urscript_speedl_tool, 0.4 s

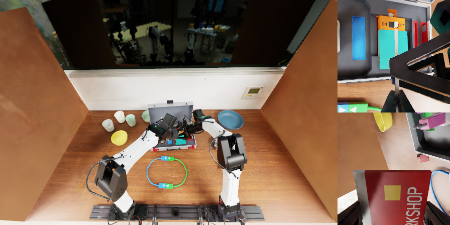R 29 708 467, -92 38 -7, 38 88 -27, 54. L 13 683 443, 30 82 48, 93 -37 5, 3. Camera 878, -2 74 68, 100 2 0

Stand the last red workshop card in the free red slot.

speedl(in_tool([0.000, 0.000, 0.000, 0.00, 0.00, 0.00]), a=5) # right
rq_move(46) # right
speedl(in_tool([0.001, -0.001, 0.000, -0.01, 0.00, 0.00]), a=5) # left
rq_move(255) # left
